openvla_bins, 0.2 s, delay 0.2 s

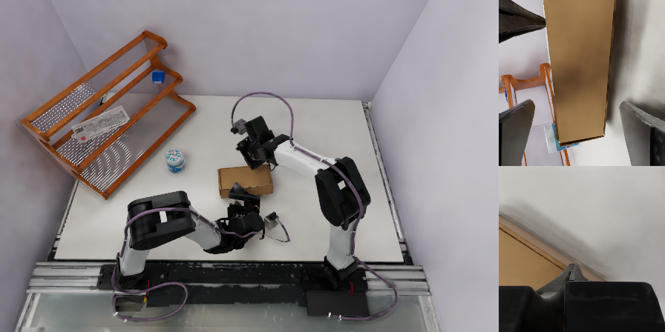R -2 -13 1065, -41 4 91, 74 -57 36, 0. L -38 99 1017, 20 -61 77, -1 78 62, 82. Camera 969, 5 -52 -85

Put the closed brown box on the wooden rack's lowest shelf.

128 128 128 128 128 128 0 130 122 132 128 128 128 240
